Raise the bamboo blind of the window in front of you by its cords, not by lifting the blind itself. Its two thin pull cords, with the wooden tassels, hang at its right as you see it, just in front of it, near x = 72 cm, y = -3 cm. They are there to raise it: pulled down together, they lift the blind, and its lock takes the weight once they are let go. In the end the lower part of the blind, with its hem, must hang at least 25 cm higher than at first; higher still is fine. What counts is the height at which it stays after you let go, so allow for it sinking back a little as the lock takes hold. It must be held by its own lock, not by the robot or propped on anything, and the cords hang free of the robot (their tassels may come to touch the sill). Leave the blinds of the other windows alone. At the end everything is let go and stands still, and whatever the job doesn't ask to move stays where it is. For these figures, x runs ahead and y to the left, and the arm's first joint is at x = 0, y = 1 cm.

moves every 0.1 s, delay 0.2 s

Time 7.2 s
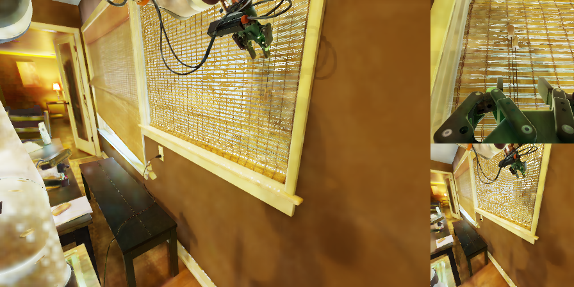C518 R541481433554571545435501576049e420475330

R511492508
R509493507
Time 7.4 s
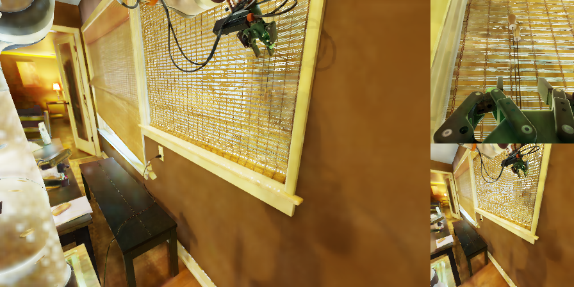C518 R544479436554571545435501576049e423476334

R508495506
R506496505
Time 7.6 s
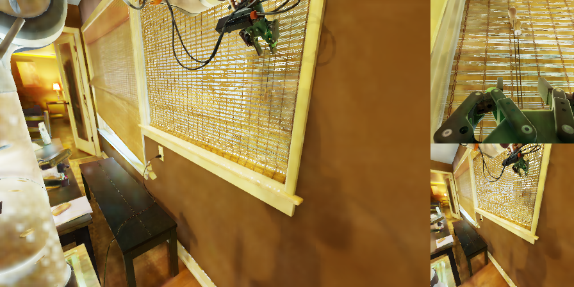C518 R546478437554571545435501576049e426477336

R504497503
R504497503500499500490
